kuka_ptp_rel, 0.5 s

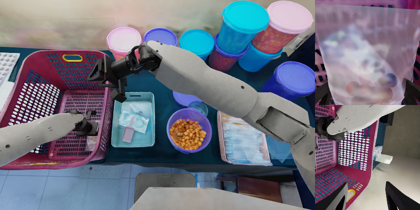R joints -47 -17 66 96 35 33 38, 457 275 448, -15 89 -43, -10 42 90, 49. L joints 39 65 -90 -85 107 41 -19, 378 418 32, -7 -11 -99, 0 -99 11, 90. Torso joints -87. Base. Head 0 66. Camera 166 61 896, 41 1 -91, 1 -100 0

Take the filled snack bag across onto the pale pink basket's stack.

R: GRIP(50.3)
L: PTP_REL {A1 0.80, A2 1.21, A3 0.11, A4 -1.62, A5 -0.88, A6 1.24, A7 0.75}
L: GRIP(50.0)
